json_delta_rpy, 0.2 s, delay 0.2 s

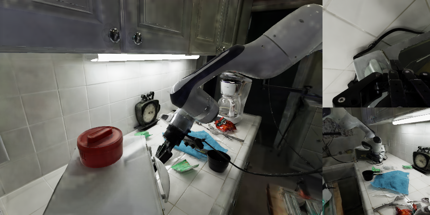R 589 115 81, 26 64 -73, -55 71 43, 0. Camera 379 532 489, 39 -86 -34, -90 -43 4

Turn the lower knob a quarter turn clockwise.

{"arm": {"position": {"x": 4.2, "y": -4.9, "z": 1.1}}}
